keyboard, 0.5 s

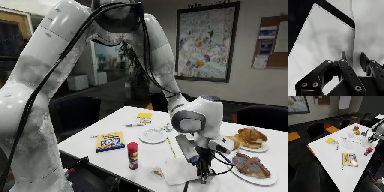R 224 498 464, 0 100 -1, -5 1 100, 33. Camera 522, -1 29 96, 100 3 0

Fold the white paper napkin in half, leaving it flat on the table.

-
